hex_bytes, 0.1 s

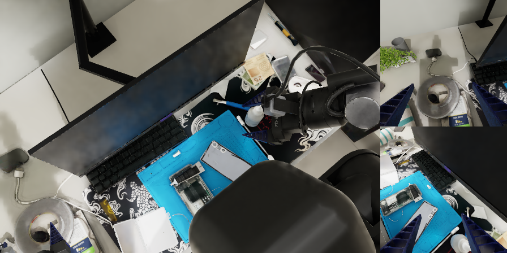R 137 906 248, -82 58 2, 2 -1 100, 71. L -355 874 -25, -34 55 76, 92 2 40, 103. Camera 1081, 0 97 25, 100 0 0

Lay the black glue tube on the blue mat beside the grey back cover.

80D78D8E489578A787759800800800800800800000
